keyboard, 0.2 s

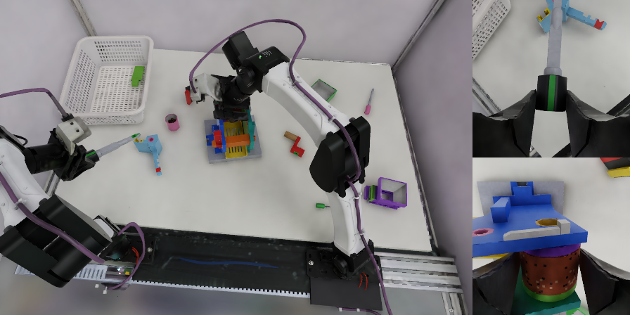R -10 670 507, -50 85 16, -13 -26 96, 68. L -369 659 338, 48 66 57, 67 14 -73, 33. Camera 829, 1 89 46, 100 -1 0

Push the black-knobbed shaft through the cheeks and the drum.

R> x41 L> d15 r18 w24 k1 e6 l3 x33
